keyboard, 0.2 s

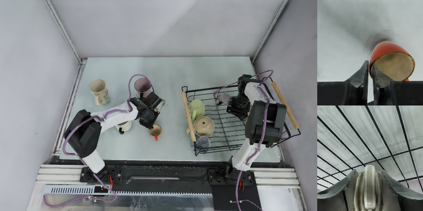R 407 908 470, 3 100 -1, 35 0 94, 34. L -68 912 411, 22 95 22, 86 -8 -51, 4. Camera 966, -3 86 51, 100 3 0

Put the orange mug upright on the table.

R> x1 L> r1 x4
